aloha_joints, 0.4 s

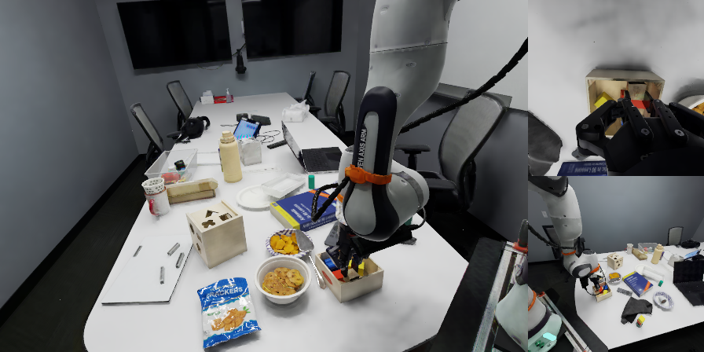R joints 7 23 2 -160 16 186 16, 356 24 70, 4 0 -100, 43 90 1, 29. Camera 91 546 618, 66 -62 -42, -71 -70 -9
[0.115, 0.399, 0.028, -2.793, 0.280, 3.247, 0.284, 0.33]

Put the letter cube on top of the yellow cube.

[0.038, 0.170, -0.008, -2.901, 0.239, 3.173, 0.195, 0.01]
